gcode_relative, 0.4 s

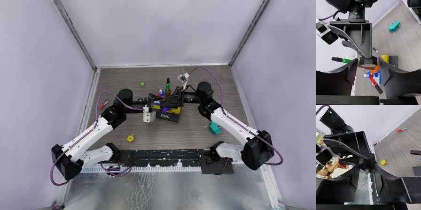R 206 -5 310, 9 100 0, 71 -6 -70, 39. L 200 11 309, 11 -98 -18, -69 5 -72, 57. Camera -164 11 956, 49 2 -87, -1 -100 -3

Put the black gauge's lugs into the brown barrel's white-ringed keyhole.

T1 G91 G1 X0.8 Y-0.3 Z0.1 A0.0 B0.0 C-0.2 S0.0
T2 G91 G1 X-0.6 Y-0.8 Z-2.2 A0.6 B0.8 C-0.1 S2.6
